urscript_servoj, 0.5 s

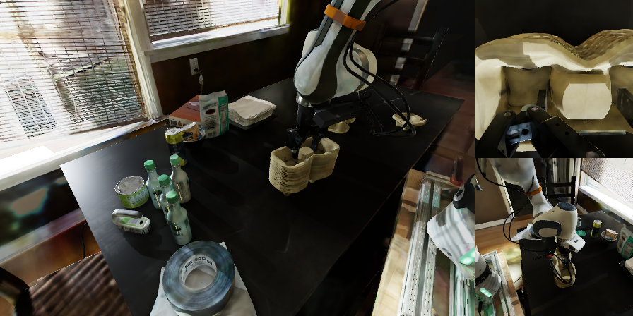R joints 10 11 -21 -153 16 162 0, 401 -95 117, 0 1 -100, 41 91 1, 74. Camera 199 506 540, 50 -64 -58, -80 -59 -4
servoj([0.1747, 0.1981, -0.3594, -2.6673, 0.2794, 2.8352, -0.0014])
rq_move(40)

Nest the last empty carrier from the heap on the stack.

servoj([0.2047, 0.0739, -0.4883, -2.6070, 0.0382, 2.6159, 0.4053])
rq_move(15)
